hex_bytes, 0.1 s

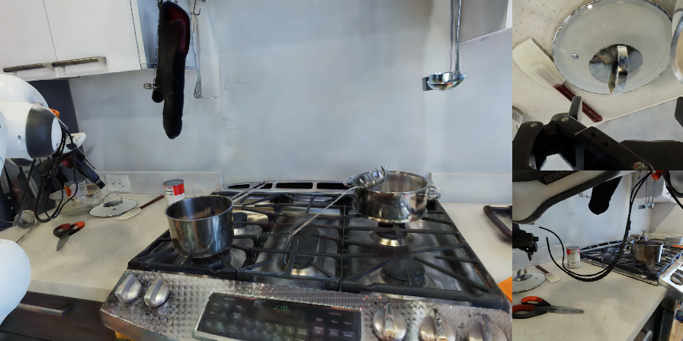R -614 314 1148, 35 86 36, -66 -4 75, 88. Camera 428, -2 26 97, 100 8 0

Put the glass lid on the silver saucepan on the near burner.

7FC80487981681C7F374B
